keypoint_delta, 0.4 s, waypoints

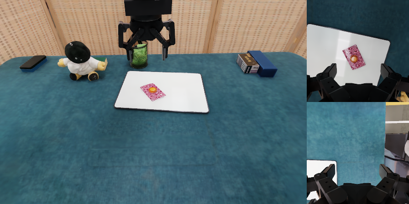R 253 57 215, 0 100 2, -6 2 -100, 85. L -20 218 433, 0 100 0, -99 0 -11, 85. Camera 368, -1 66 75, 100 1 0

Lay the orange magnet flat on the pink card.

L500497498505500501496500499
